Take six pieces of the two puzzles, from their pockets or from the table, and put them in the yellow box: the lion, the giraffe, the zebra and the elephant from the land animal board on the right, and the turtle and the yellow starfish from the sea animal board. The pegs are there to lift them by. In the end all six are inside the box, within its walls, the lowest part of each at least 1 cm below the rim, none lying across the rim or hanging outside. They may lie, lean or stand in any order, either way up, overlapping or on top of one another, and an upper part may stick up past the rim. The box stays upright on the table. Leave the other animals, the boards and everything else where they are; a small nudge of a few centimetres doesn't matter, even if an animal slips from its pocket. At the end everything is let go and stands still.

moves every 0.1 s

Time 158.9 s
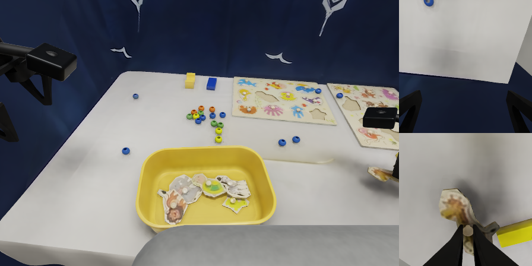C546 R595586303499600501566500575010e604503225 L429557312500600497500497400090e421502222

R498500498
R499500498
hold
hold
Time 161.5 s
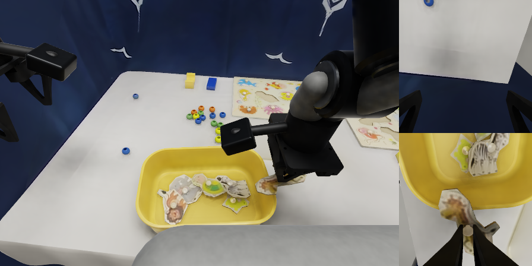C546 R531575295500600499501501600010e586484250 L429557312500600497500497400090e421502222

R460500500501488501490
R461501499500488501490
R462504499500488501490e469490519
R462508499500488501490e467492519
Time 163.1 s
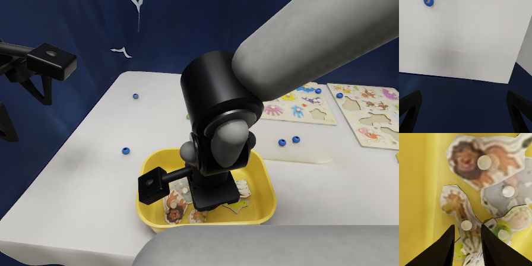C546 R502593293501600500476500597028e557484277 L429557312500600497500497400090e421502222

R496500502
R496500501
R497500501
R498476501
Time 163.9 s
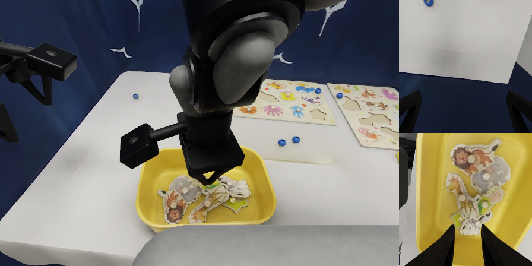C546 R500570296499600498475502597028e565478266 L429557312500600497500497400090e421502222

R503444531
R503466521
R503488507
R503501498
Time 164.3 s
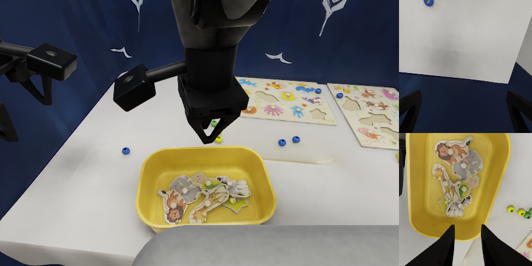C546 R500558304498600501476499597028e568477262 L429557312500600497500497400090e421502222

R502501498
R502501498
R503501498
R502501498
R501501498
hold
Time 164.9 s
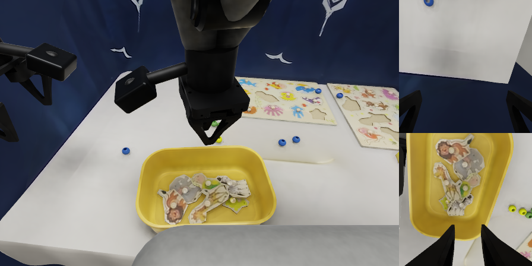C546 R501558303499600500477499597028e568477262 L429557312500600497500497400090e421502222

hold
hold
hold
hold
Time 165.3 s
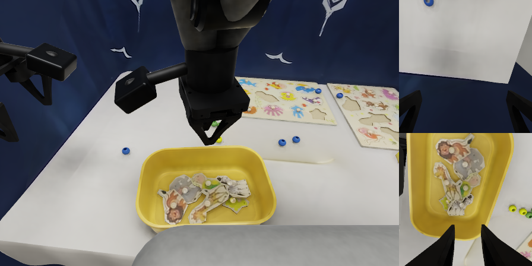C546 R501558303499600500477499597028e568477262 L429557312500600497500497400090e421502222

hold
hold
hold
hold
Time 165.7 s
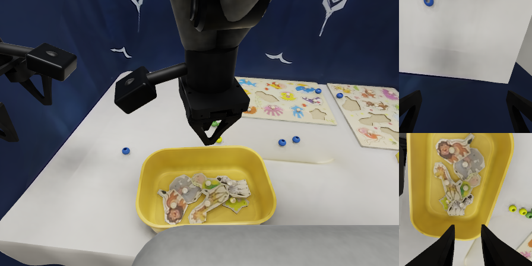C546 R501559303499600500477499597028e568477262 L429557312500600497500497400090e421502222

hold
hold
hold
hold
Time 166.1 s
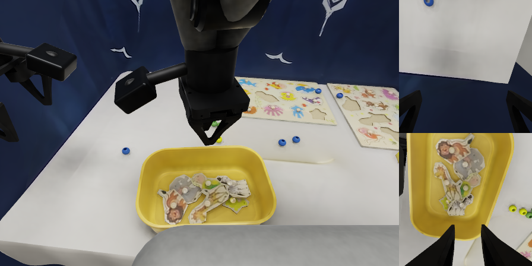C546 R501559303499600500477499597028e568477262 L429557312500600497500497400090e421502222

done
